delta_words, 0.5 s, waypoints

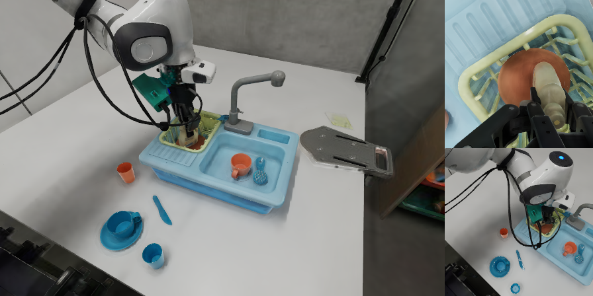R -104 434 515, 0 100 0, -58 0 81, 26. Camera 545, 0 70 71, 100 0 0

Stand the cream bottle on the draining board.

R left 1 up 53 near 4 tipaway 0 close 26
